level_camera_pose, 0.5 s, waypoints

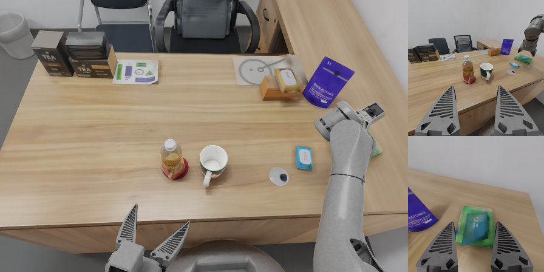R 559 690 429, 66 69 31, 43 1 -90, 119. L -69 604 130, 25 53 81, 96 0 -29, 119. Camera 773, 5 86 51, 100 -6 0
R640673357566569531543501410119 L483651282525553581596500471119

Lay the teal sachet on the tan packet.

R645684359567569527538500407111 L483651282525553581596500471120
